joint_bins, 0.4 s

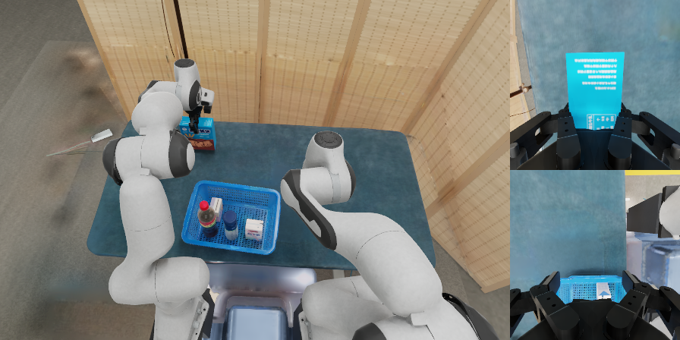R joints 12 -38 6 -158 4 120 63, 317 -148 271, 0 0 -100, -100 5 0, 85. L joints 11 33 -7 -91 5 123 45, 689 313 167, -1 0 -100, -100 -3 1, 44. Camera -191 -4 1203, 55 4 -84, 9 -100 2

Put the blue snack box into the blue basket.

128 128 128 128 128 128 128 254 128 127 127 128 128 128 128 13
